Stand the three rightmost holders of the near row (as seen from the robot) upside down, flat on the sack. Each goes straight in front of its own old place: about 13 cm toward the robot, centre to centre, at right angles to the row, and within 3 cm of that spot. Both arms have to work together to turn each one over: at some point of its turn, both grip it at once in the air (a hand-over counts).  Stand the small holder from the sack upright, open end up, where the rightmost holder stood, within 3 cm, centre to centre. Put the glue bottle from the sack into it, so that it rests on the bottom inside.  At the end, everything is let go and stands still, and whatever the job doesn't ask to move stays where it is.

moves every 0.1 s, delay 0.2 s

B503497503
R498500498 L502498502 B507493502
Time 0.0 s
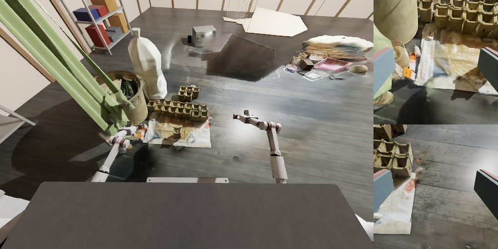C556 R601691396502566575600501496078e602652248 L399701384501566575600498500079e391654235 E500556

R498500499 L502498502 B511490502
L502499501 B513488502
L502499501 B514487502
L501499501 B514487501
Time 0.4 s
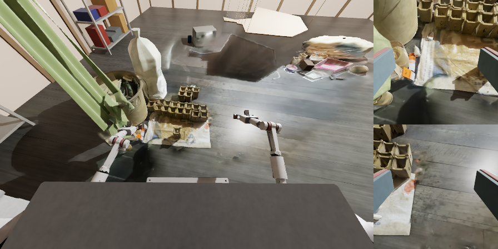C556 R601691396503566575600501496078e602652248 L399702384501566575600498500079e391654235 E500556

B514487501
B514487502
B514487502
B514487501
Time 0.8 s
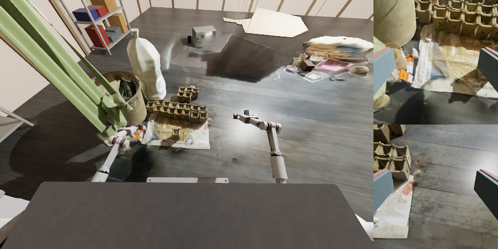C556 R602687406502566575600501497078e605647258 L401697392500566575600498502079e394649243 E500556

B514487501
B514487501
B514487502
B514486502
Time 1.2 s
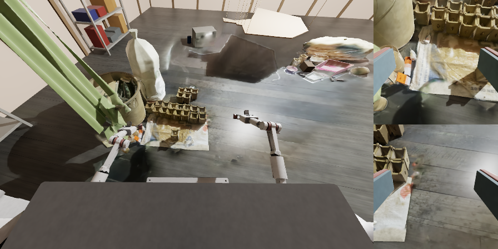C556 R602690401501566575600501497078e605650253 L400700386500566575600498502079e394653237 E500556

B514486502
B514486501
B514487501
B514487501
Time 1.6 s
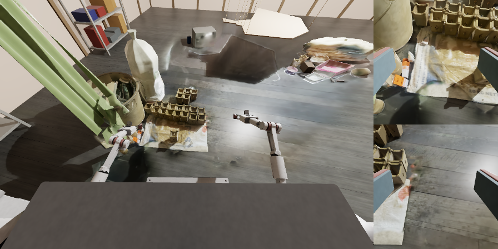C556 R602687402501566575600501497078e605647254 L401697387500566575600498502079e395649238 E500556

B513487502
B513487502
B514487502
B514487501
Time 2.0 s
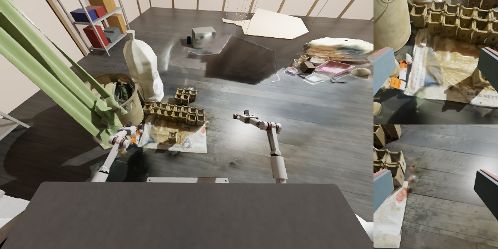C556 R601687401501566575600501498078e605648253 L400697386500566575600498502079e394650237 E500556

B514487501
B514487501
B514487501
B514487502
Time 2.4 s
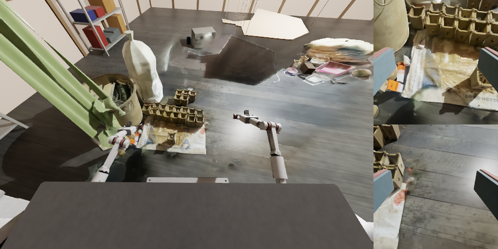C556 R601688405500566575600501499078e606648257 L400698387499566575600498503079e395650238 E500556

B514487502
B514487502
B514487502
B514487501
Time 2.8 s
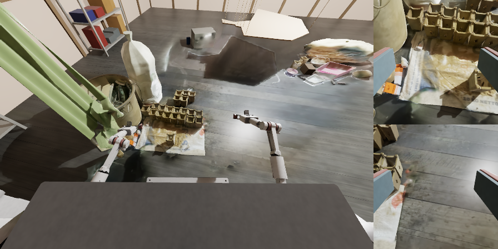C556 R601687408500566575600501499078e606647260 L400697390499566575600498503079e395650241 E500556

B514486501
B514486501
B514486501
B514487502
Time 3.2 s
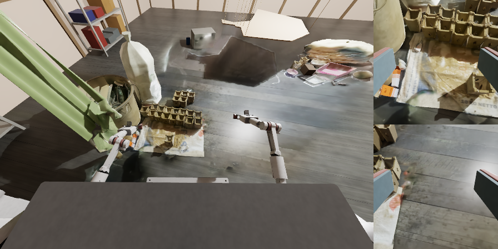C556 R600689400502566575600501497078e602650252 L399699386500566575600498502079e391652237 E500556

B514487502
B514487502
B514487501
B514487501
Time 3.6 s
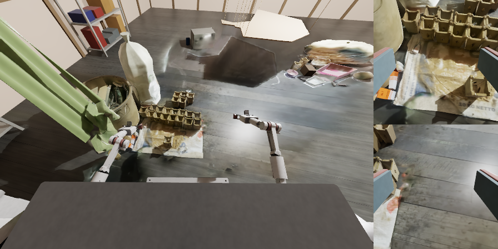C556 R601689398501566575600501498078e604649250 L399699383500566575600498502079e393651234 E500556

B514487501
B513487502
B513487502
B513487502
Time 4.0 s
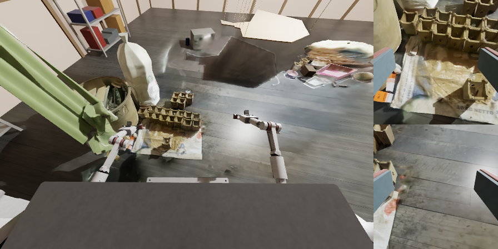C556 R605693402501566575600501498078e609653254 L404703385500566575600498503079e399656236 E500556

B514487501
B514487501
B514487501
B514487501
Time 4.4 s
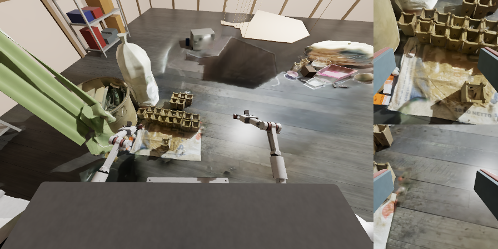C556 R598688403502566575600501497078e601648255 L397698388500566575600498502079e390650239 E500556

B514487502
B514487502
B514486502
B514486501
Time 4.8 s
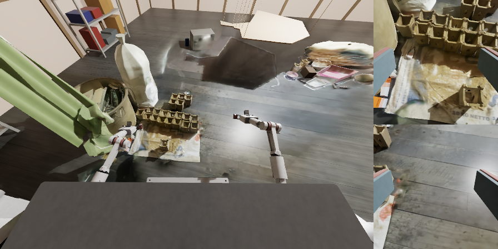C556 R601691398501566575600501497078e604651250 L400701383500566575600498502079e393653234 E500556

B514486501
B514487501
B514487502
B514487502
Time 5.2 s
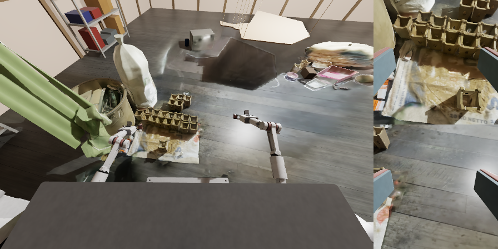C556 R598691397501566575600501498078e601652250 L396702382500566575600498502079e390654233 E500556

B514487502
B514487501
B514487501
B514487501
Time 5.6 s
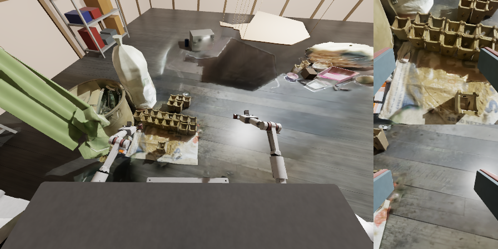C557 R604693398502566575600501497078e606653250 L402703385501566575600498501079e395656236 E500556

B514487502
B514487502
B514487502
B514487501
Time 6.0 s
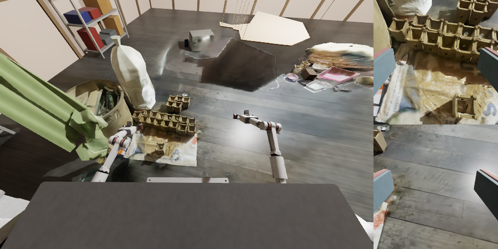C556 R602689399501566575600501497078e605649251 L401699384500566575600498502079e394652236 E500556

B513487501
B513486501
B513486502
B514487502
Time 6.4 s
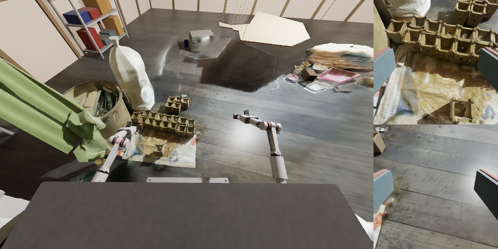C556 R600688395502566575600501497078e602649247 L398699381500566575600498502079e391651232 E500556

B514487502
B514487501
B514487501
B514487501
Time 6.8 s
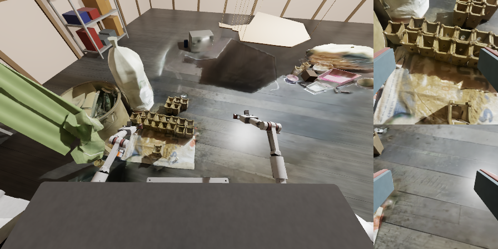C556 R599689403501566575600501498078e603649255 L398699387500566575600498503079e393652238 E500556

B514487502
B514487502
B514487501
B514487501
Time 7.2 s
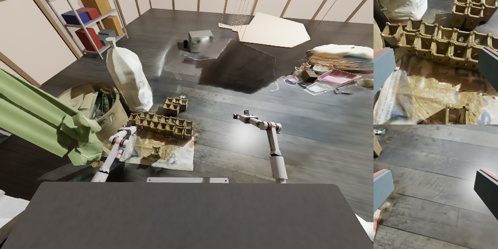C556 R605690400501566575600501498078e608651252 L404700384500566575600498502079e398653236 E500556

B514487502
B514486502
B514486501
B514486501
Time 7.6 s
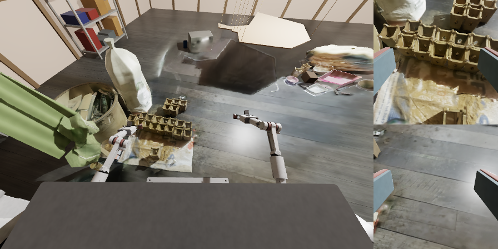C556 R607690399502566575600501497078e609651251 L405700385500566575600498502079e398653236 E500556

B514487502
B514487502
B514487501
B514487501
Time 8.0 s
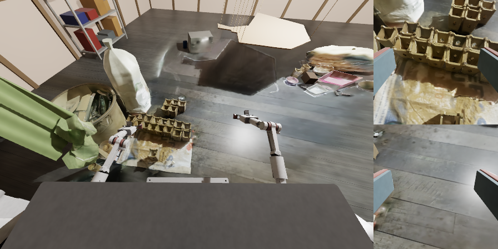C556 R599687399502566575600501497078e601648251 L397698386500566575600498501079e390650237 E500556

B514487501
B514487502
B513487502
B513487502
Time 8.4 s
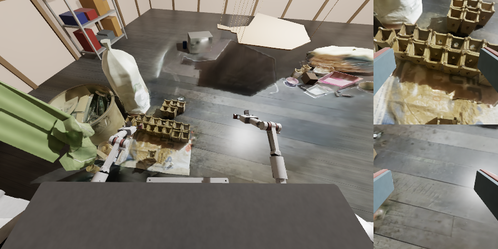C556 R602690402501566575600501498078e606651254 L401701385499566575600498503079e396653236 E500556

B513487501
B514487501
B514487501
B514487502
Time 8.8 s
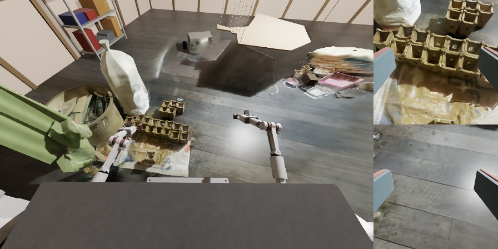C555 R604691405501566575600501498078e608652257 L403701389500566575600498502079e397654240 E500556

B514486502
B514486502
B514486501
B514487501
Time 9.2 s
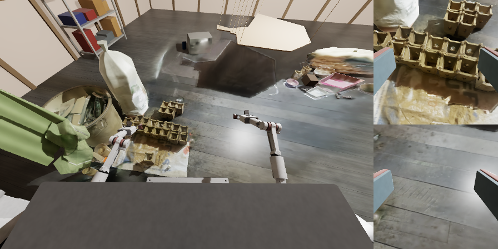C557 R604692398501566575600501497078e607652250 L403702383500566575600498502079e396655234 E500556

B514487501
B514487502
B514487502
B514487502
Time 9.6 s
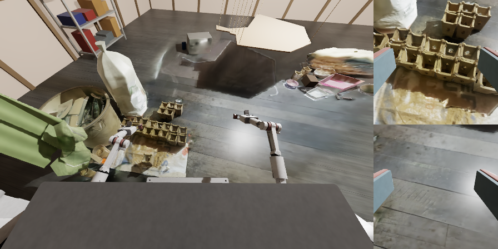C556 R599693401501566575600501497078e602654253 L398703386500566575600498502079e391656237 E500556

B514487501
B514487501
B514487501
B514487502
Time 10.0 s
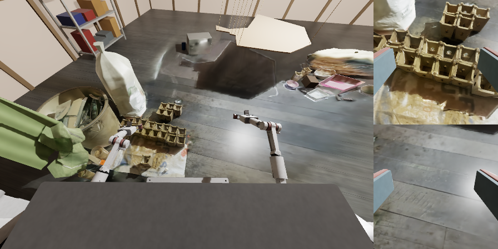C556 R604689400500566575600501499078e610650252 L403699382499566575600498504079e399652233 E500556

B514487502
B513487502
B513487501
B513486501
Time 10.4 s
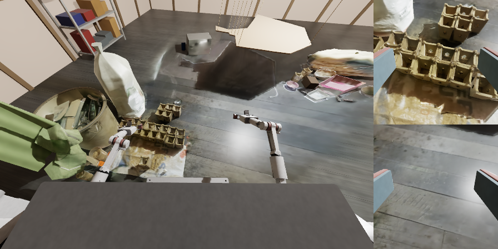C556 R602689402501566575600501497078e605649254 L401699387500566575600498502079e395652238 E500556

B514486501
B514486501
B514487502
B514487502
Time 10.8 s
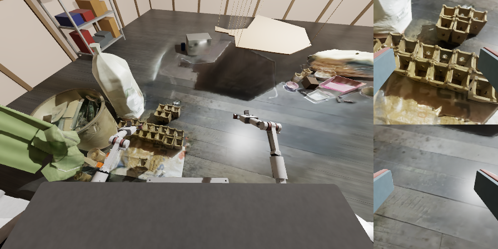C556 R602686403502566575600501497078e604647255 L400696389500566575600498501079e393649240 E500556

B514487502
B514487502
B514487501
B514487501
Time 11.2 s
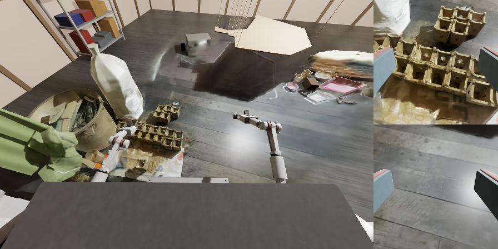C556 R605688397501566575600501497078e608648249 L404698382500566575600498502079e397650233 E500556

B514487501
B514487501
B510490501
B506493501
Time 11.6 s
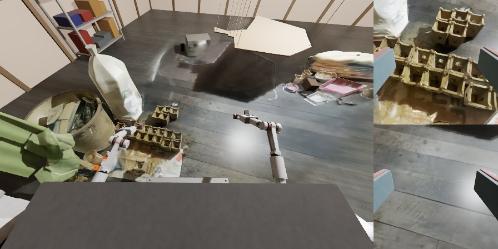C556 R604692402501566575600501498078e608653254 L403702386500566575600498502079e397655237 E500556

hold
hold
hold
hold
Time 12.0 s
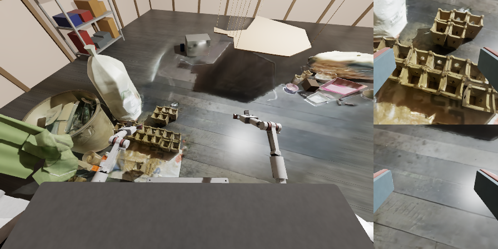C556 R604689400501566575600501498078e607650252 L403699384500566575600498502079e396653235 E500556

R500508499e500507499 L501507500e500507500
R500515499e500514499 L501514500e500514500
R500517500e500518500 L500517500e500518500
R500517500e500518500 L499517500e500518500
R500518500e500517500 L500517500e500517500
R500518500e500517500 L500518500e500517500
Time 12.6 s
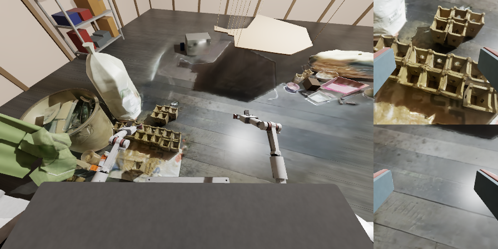C556 R599689399501566575600501498078e602649251 L398699383500566575600498502079e391652234 E500556

R500517500e500518501 L500518500e500518500
R500517500e500518500 L500518500e500518500
R500518501e500517500 L500517500e500517500
R500518500e500517500 L500517500e500517500
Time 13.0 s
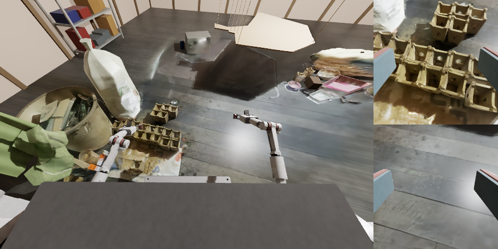C556 R597689399502566575600501496078e598650251 L396700388501566575600498500079e387652239 E500556

R500517500e500518500 L500517500e500518500
R500517500e500518500 L500518500e500518500
R500517500e500517500 L500518500e500517500
R500518500e500517500 L500517500e500517500
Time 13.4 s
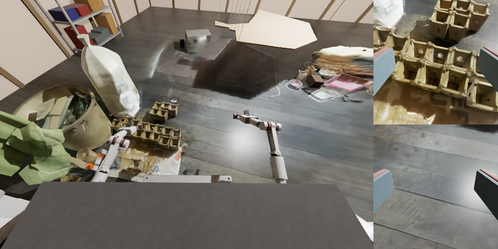C556 R603691399502566575600501496078e604651251 L402701387501566575600498501079e393654238 E500556

R500518500e500517500 L500517500e500517500
R500517500e500518500 L500518500e500518500
R500517500e500518500 L500518500e500518500
R500518500e500517500 L500517500e500517500
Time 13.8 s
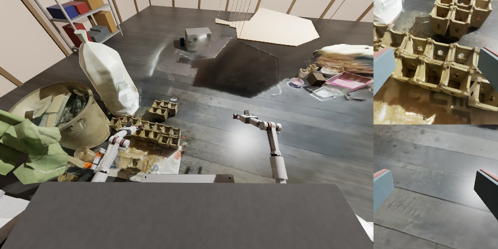C556 R606693402501566575600501498078e609653254 L405703386500566575600498502079e399656237 E500556

R500518500e500517500 L500517500e500517500
R500517500e500518500 L500517500e500518500
R500517500e500518500 L500518500e500518500
R500518500e500517500 L500518500e500517500
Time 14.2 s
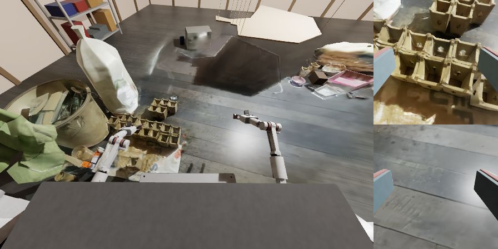C557 R602693397501566575600501498078e605654249 L401703381500566575600498502079e395656232 E500556

R500517500e500517500 L500517500e500517500
R500517500e500518500 L500517500e500518500
R500517500e500518500 L500517500e500518500
R500517500e500517500 L500518500e500517500
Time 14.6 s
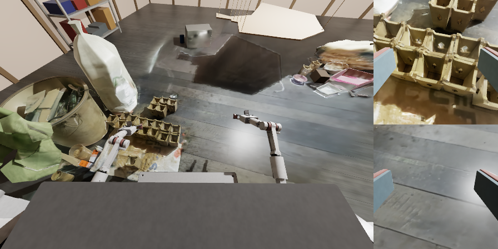C556 R601689400501566575600501498078e605650252 L400699384500566575600498502079e394652235 E500556

R500518500e500517500 L500518500e500517500
R500518500e500517500 L500517500e500517500
R500518500e500518500 L500517500e500518500
R500517500e500518500 L499518500e500518500
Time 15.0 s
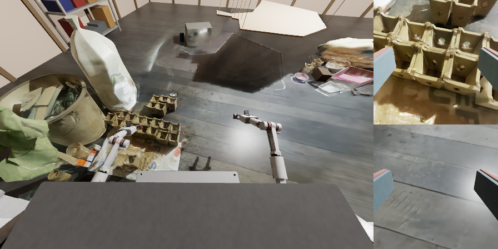C555 R607689407501566575600501498078e611650259 L407699391500566575600498502079e401652242 E500556

R500517500e500517500 L500518500e500517500
R500511500e500511500 L500511500e500511500
R500506500e500506500 L500505500e500506500
R500503500e500504501 L500503501e500504501
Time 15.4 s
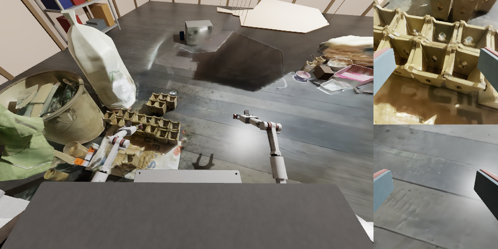C556 R600690399501566575600501497078e603651251 L399700385500566575600498502079e392653236 E500556

R500503500e500505501 L500503500e500505501
R500503500e500506501 L500503500e500506500
R500504500e500504500 L500503501e500504500
R500502500e500503501 L500502500e500503500
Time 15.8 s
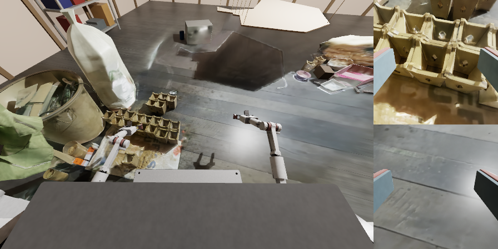C556 R599691404501566575600501498078e603651256 L398701388500566575600498503079e393653239 E500556

R500502500e500504501 L500503500e500504500
R500503501e501505501 L500503500e499505500
R500503500e501506501 L500503500e499506500
R501503500e500505500 L500503500e500505500
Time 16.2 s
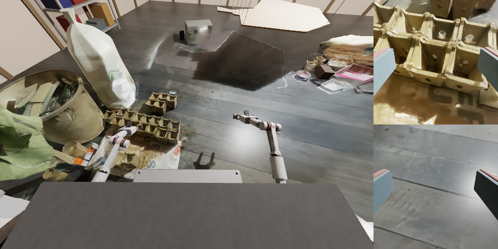C556 R599691404501566575600501498078e603651256 L398701388500566575600498502079e393653239 E500556

R500503500e500504500 L499503499e500504500
R500503500e500504500 L500503500e500504500
R500503500e500505501 L500503500e500505501
R500503500e500506501 L500503500e499506500
